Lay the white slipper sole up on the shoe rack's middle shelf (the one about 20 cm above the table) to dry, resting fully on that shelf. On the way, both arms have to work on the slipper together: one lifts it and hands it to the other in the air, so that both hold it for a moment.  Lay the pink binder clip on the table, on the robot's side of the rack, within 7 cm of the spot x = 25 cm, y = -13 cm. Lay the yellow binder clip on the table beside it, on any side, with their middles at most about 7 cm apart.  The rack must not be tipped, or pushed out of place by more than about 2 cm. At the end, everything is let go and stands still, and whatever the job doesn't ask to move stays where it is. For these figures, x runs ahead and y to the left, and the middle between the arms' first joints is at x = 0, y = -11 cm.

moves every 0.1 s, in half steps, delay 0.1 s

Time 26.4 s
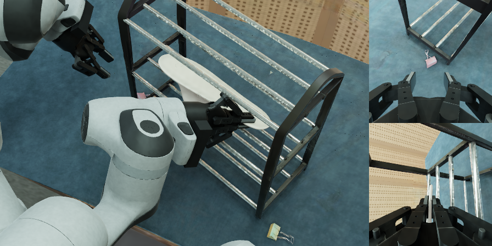C555 R533691384589538526470590469005e463621259 L452722447558581495491500400046e432590364

R504508509
R504508509
R504508507
R503504505
hold
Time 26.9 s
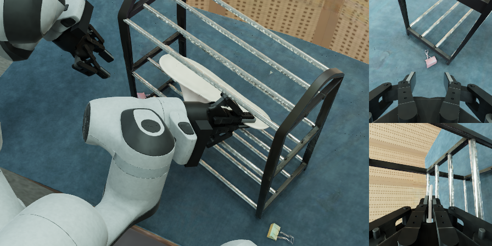C555 R534692385589538526470590469005e462621260 L452722447558581495491500400046e432590364

hold
hold
hold
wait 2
R499498498502500499527
R499498498502500499527
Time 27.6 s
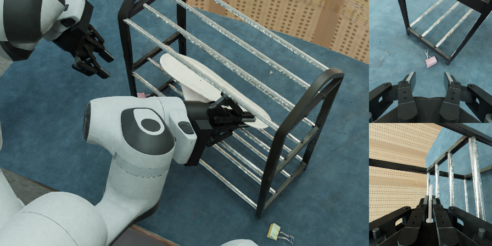C555 R534692385589537526470591470007e462622261 L452722447558581495491500400046e432590364

R498500496500500500525
R496500497500500500516
R496500496500500500508
R496500496
R476494474
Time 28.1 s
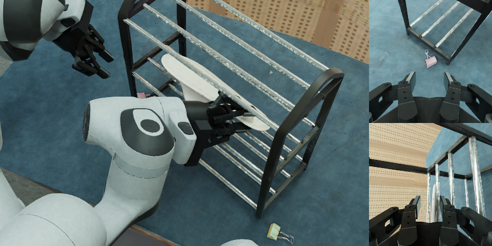C555 R533692385589537526471591471032e462622259 L452722447558581495491500400046e432590364

R456490452
R444486436
R456486443
R465482448
R479482452
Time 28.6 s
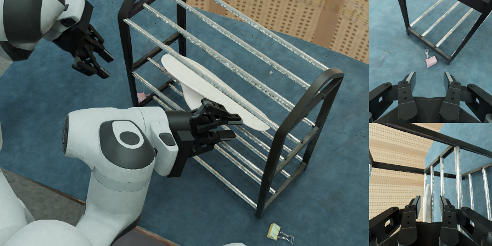C555 R523690378589537528471591471032e466622250 L452722447558581495491500400046e432590364

R485482456
R492486466
R493488468
R496488469
R497488470
